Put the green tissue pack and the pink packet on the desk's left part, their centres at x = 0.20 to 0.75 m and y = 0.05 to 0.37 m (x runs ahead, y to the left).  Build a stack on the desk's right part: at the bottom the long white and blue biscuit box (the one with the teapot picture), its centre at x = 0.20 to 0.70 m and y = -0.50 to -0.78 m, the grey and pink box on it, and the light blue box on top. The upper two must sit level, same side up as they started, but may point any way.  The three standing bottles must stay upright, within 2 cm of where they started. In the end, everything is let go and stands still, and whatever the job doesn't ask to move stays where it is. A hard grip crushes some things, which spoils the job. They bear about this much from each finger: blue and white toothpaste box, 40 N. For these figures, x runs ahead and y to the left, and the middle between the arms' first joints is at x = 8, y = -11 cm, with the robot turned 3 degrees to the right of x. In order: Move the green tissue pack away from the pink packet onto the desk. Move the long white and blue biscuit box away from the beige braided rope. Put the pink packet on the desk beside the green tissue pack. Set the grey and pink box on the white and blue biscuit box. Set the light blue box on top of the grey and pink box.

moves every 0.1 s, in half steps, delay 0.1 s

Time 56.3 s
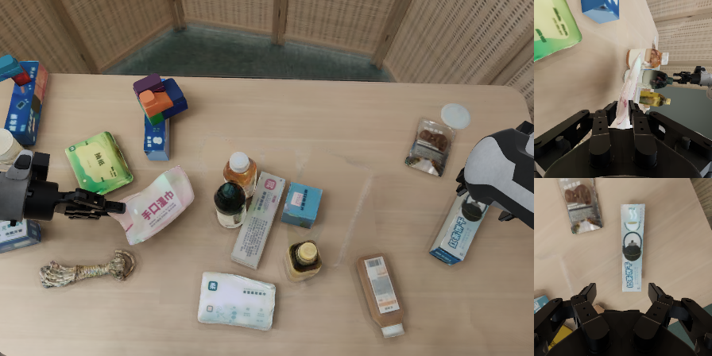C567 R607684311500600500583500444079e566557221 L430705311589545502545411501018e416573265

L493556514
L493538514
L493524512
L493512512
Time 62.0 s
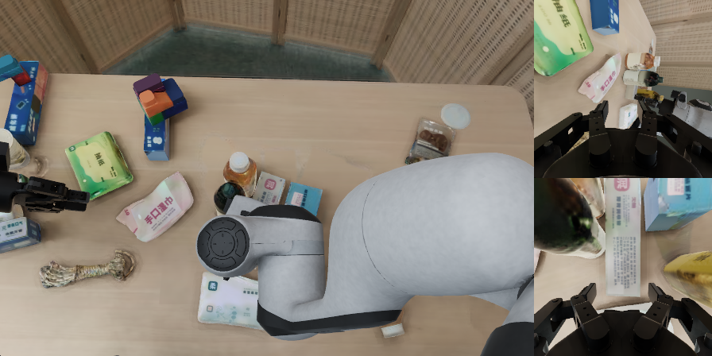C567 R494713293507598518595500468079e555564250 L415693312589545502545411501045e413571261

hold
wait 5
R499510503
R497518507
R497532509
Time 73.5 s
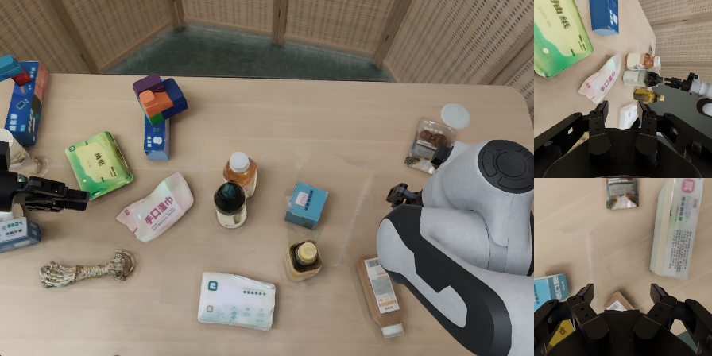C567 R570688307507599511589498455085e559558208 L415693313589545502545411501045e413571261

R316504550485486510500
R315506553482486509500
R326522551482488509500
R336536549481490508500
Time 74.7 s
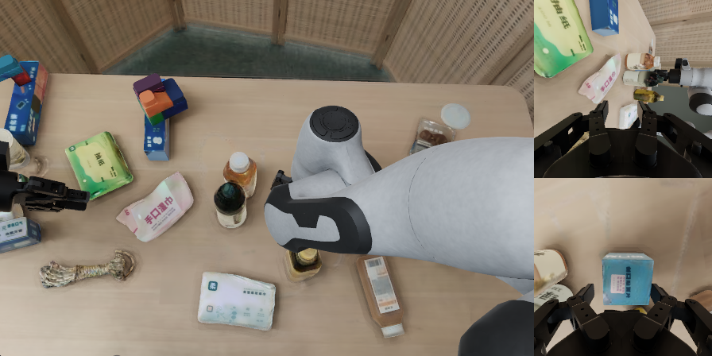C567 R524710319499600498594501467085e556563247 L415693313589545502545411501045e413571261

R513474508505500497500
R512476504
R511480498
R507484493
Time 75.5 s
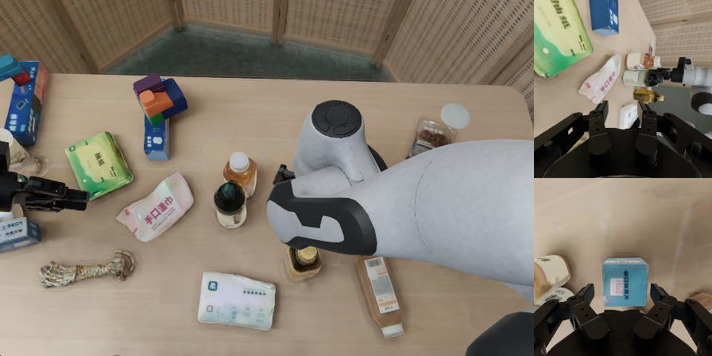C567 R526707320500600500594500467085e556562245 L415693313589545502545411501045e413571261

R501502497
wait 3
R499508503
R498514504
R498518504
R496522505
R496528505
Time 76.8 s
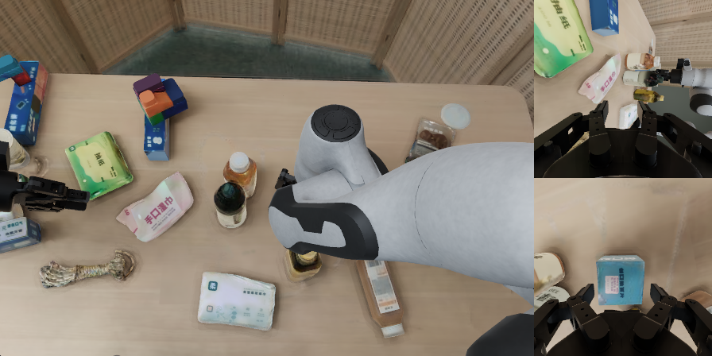C567 R527709319501600500594499467085e556563246 L415693313589545502545411501045e413571261

R485562517
R486558516
R488552518
R491538515
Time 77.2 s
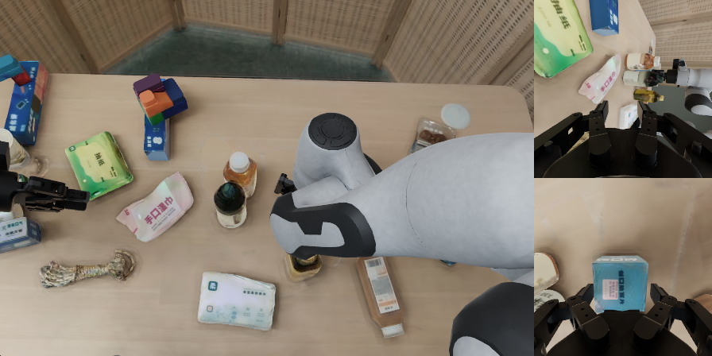C567 R527714318501600499594498467085e555564250 L415693313589545502545411501045e413571261

R493526514
R493518514501500502460
R494514516502500503460
R493512514502500503460
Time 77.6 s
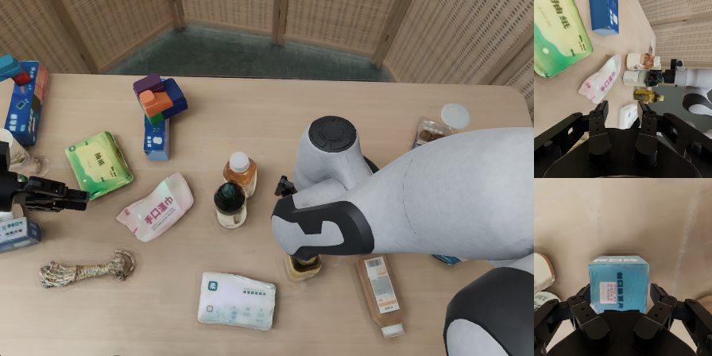C567 R527715318501600499594498467069e555565251 L415693313589545502545411501045e413571261

R493512514502500503460
R494512513501500502460
R494512513501500502460
R494512513
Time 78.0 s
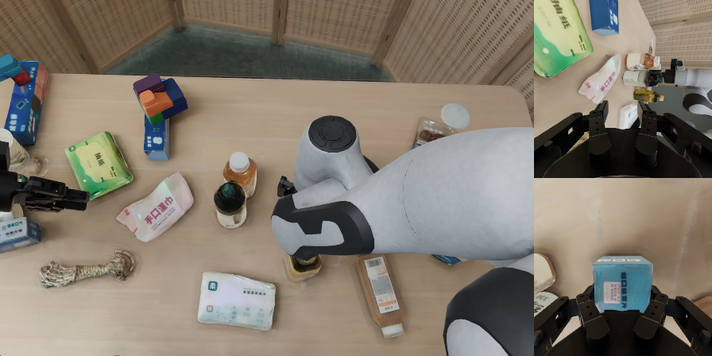C567 R527715318501600499594498467069e555565251 L415693313589545502545411501045e413571261

R493512512
R492512513
R492512513
R492512510
R494512506
R497512502
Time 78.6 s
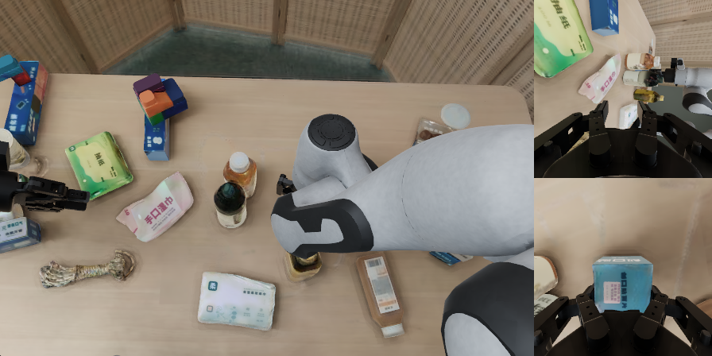C567 R527715320501600500594499467069e555565252 L415693313589545502545411501045e413571261

R499512498
R499512498
R499512498
R502496489
R506480480
R509448473
R511416466
R546382465498502501490
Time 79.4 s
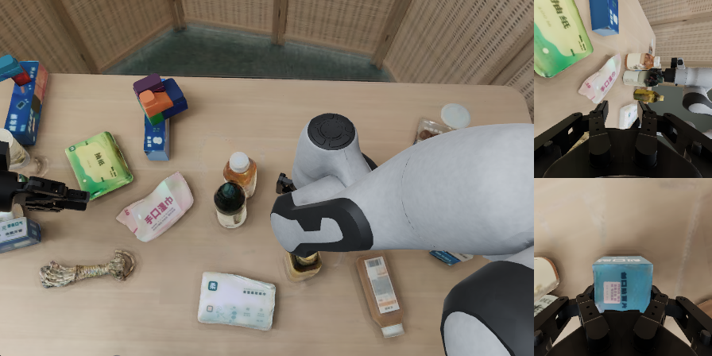C567 R526714320500600500594499466069e556564249 L415693313589545502545411501045e413571261

R585356466500502500490
R624342467502504499490
R645340463503506501490
R659356459501510502490
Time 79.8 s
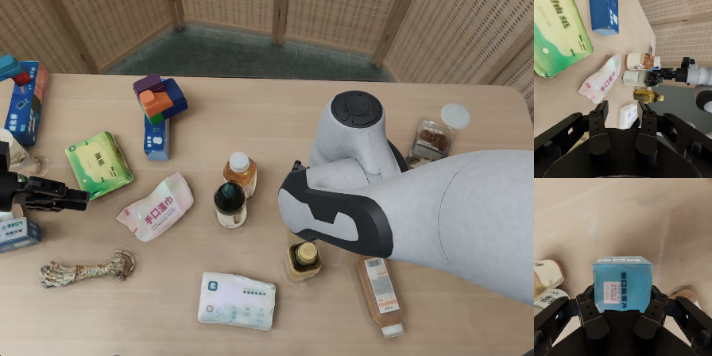C567 R542694321502600500593498462069e559559232 L415693313589545502545411501045e413571261

R663374456501510502490
R666408454501510504490
R667434456501510504490
R670462457499510503490
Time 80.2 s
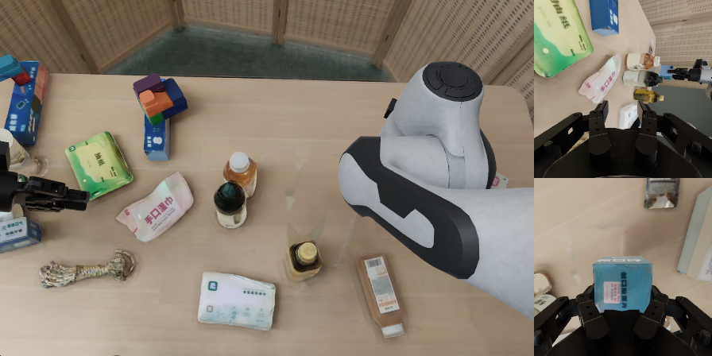C567 R564682320501600501590499456069e562557220 L415693313589545502545411501045e413571261

R672478460499510503490
R673486462498510501490
R669486467498508501490
R669488474498508501490
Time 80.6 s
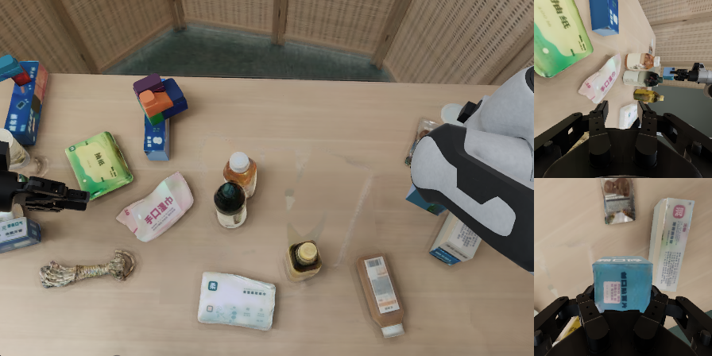C567 R592680316502600501586499448069e565557218 L415693313589545502545411501045e413571261

R668492484498508504490
R629522490498506504490
R592550495
R542564499
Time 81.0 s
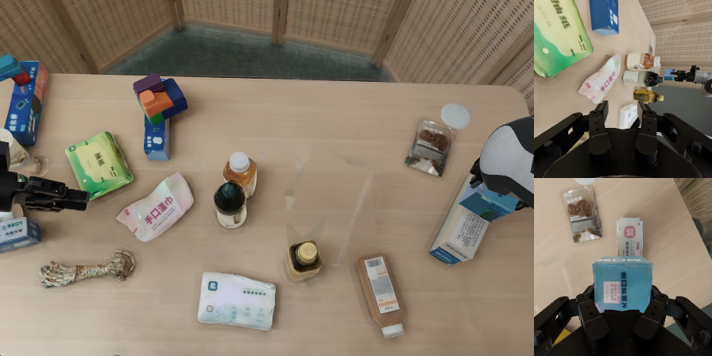C567 R616682314502600501582499443069e569557223 L415693313589545502545411501045e413571261

R508568502497494502490
R492550503498494504490
R489532502501494504490
R487516502502494506490
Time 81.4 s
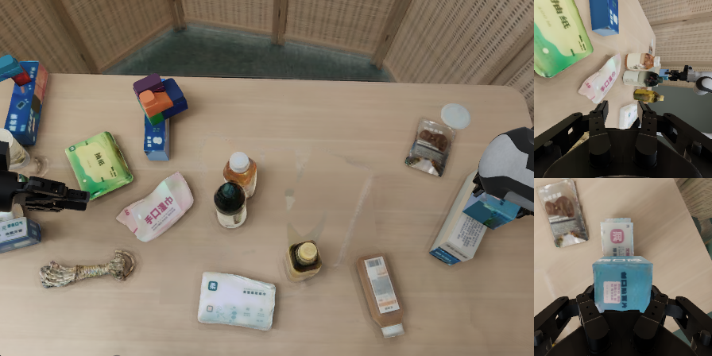C567 R618692314502600499582497443069e572559231 L415693313589545502545411501045e413571261

R487512502503494505490
R487508502503496505490
R487508502503496505490
R486508500503496505490
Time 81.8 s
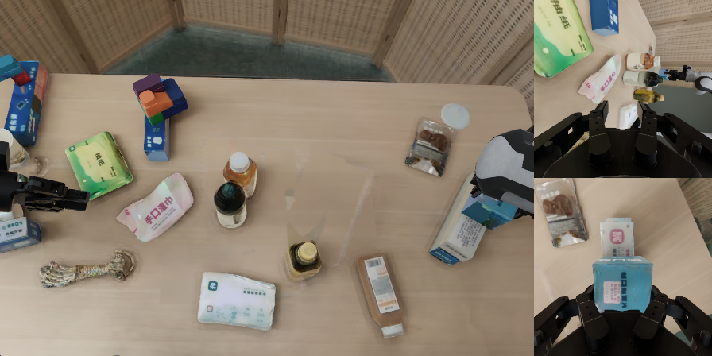C567 R618693314503600499582497443069e572559233 L415693313589545502545411501045e413571261

R486508500503496505490
R486506500503496505490
R486506500503496505490
R486506500503496505490
R486508500502496506490
R484506498502498506490
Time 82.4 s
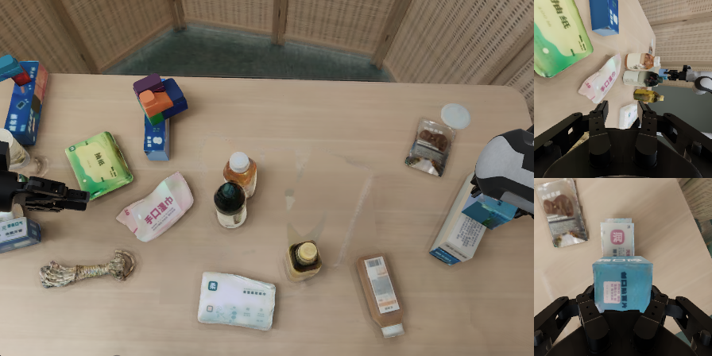C567 R618693315502600500583498444069e572559233 L415693313589545502545411501045e413571261

R486506497
R486506497
R488506496
R492502495501498504516
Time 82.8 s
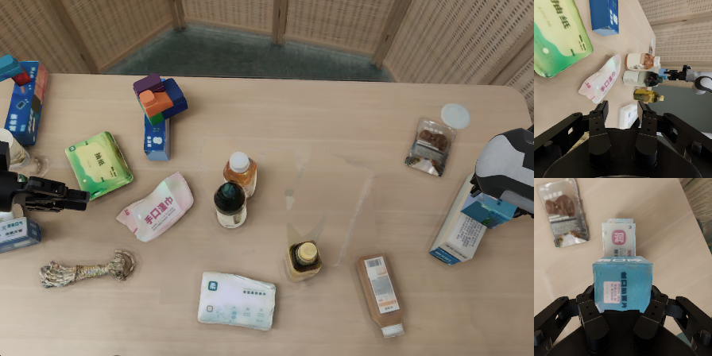C567 R618693315502600500583498444069e572559233 L415693313589545502545411501045e413571261

R498498497501498504516
R497494495501498504516
R496490493499500503513
R495468489
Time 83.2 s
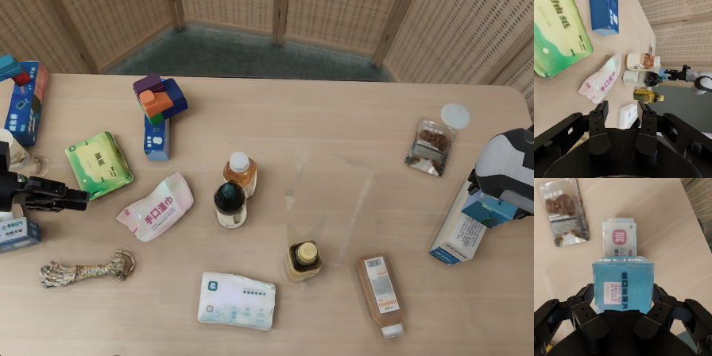C567 R618693315502600500583498444085e572559233 L415693313589545502545411501045e413571261

R492448484
R490420480
R488396477
R485368474
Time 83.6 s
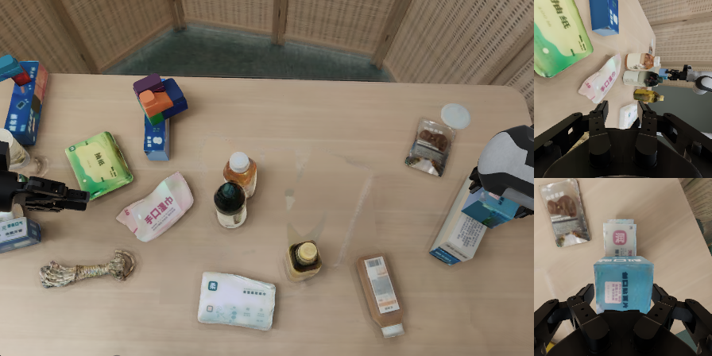C567 R618688315501600500583499444085e571558228 L415693313589545502545411501045e413571261

R486352471
R487360468
R489374464
R492412465
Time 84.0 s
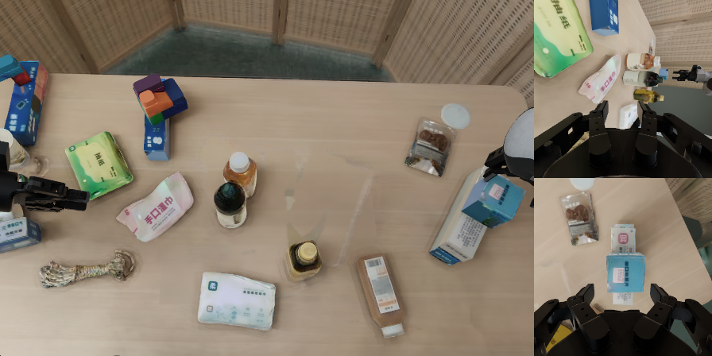C567 R617671315499600501584501445085e568557219 L415693313589545502545411501045e413571261

R494446468
R495470470
R496480472
R496482472
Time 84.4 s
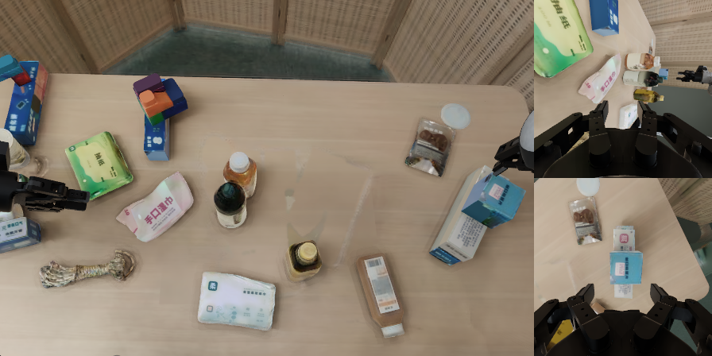C567 R616668314499600502584502445085e567557215 L415693313589545502545411501045e413571261

R498482471
R496480476
R498482482
R497486488
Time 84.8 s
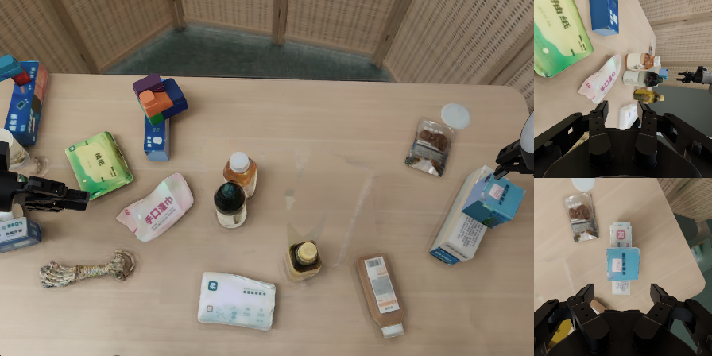C567 R617666312500600499583499444085e566557214 L415693313589545502545411501045e413571261

R496494493
R495502496
R496508498
R498508501
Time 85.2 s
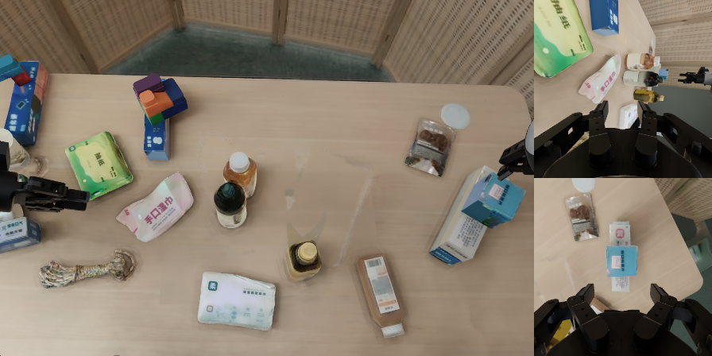C567 R616665310500600499583499444085e565557212 L415693313589545502545411501045e413571261

R501506502
R503502505
R503502505
R504500507
R504500507
R503500505
R503502505
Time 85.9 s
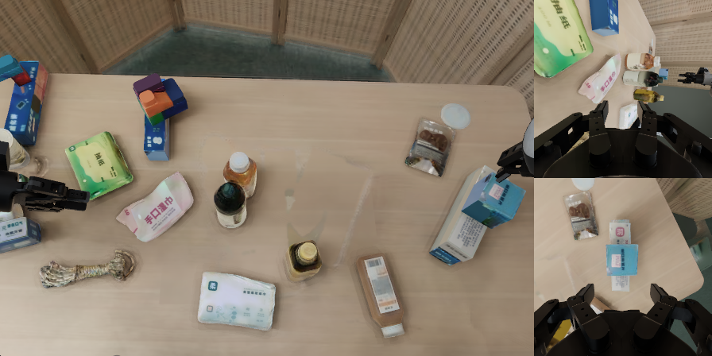C567 R616665310501600500583499444085e565557212 L415693313589545502545411501045e413571261

R502502503
R502502503
hold
hold
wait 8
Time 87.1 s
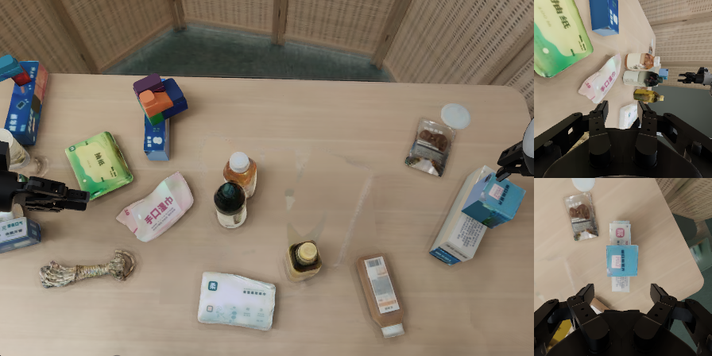C567 R616666311501600500583499444085e565557212 L415693313589545502545411501045e413571261

hold
hold
hold
hold
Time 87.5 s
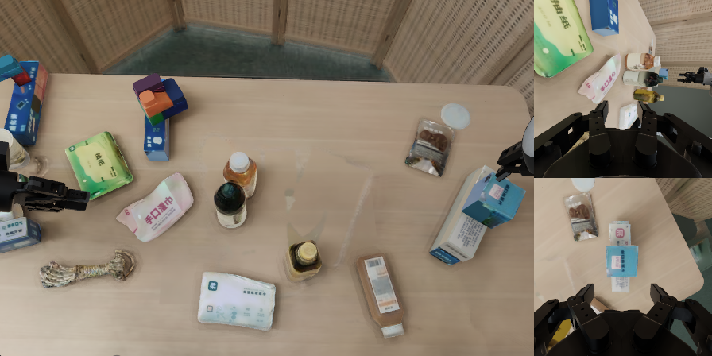C567 R616666311501600500583499444085e565557212 L415693313589545502545411501045e413571261

done
